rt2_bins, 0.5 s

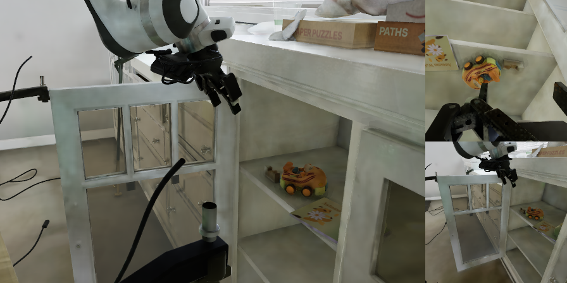R 625 67 239, 45 -2 -89, 4 100 0, 77. Camera 78 -636 470, 55 76 -33, 81 -58 0

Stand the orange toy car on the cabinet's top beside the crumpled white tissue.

0 142 93 83 127 112 152 149
